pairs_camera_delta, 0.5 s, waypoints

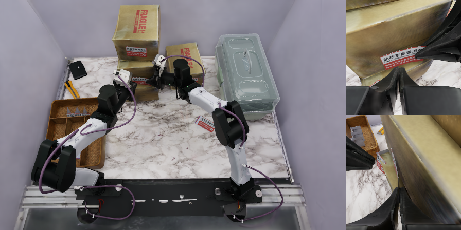R -116 -159 985, -95 -20 25, 30 -85 44, 1. L -173 -139 946, 38 -76 53, 92 34 -17, 0. Camera 982, 1 -46 -89

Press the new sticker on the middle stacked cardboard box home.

R: position x=+1 y=+2 z=-5 rotation rx=-0.6 ry=-3.3 rz=+0.5 grip=-1 | L: position x=+0 y=+0 z=+0
